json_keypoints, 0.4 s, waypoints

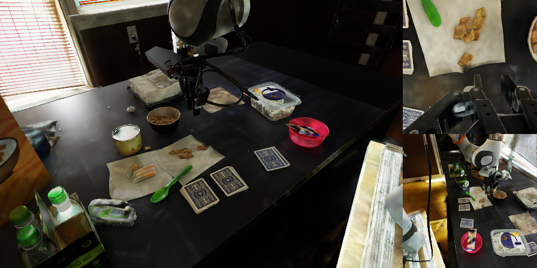R 576 39 137, 2 2 -100, 91 -41 1, 30. Camera 209 495 486, 48 -64 -60, -82 -58 -3
{"arm": {"points": [573.1, 36.6, 257.1, 553.0, 48.9, 136.9, 598.3, 28.8, 137.5]}}

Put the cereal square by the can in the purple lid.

{"arm": {"points": [635.0, 144.5, 240.6, 617.0, 161.6, 120.7, 652.7, 127.8, 120.6]}}
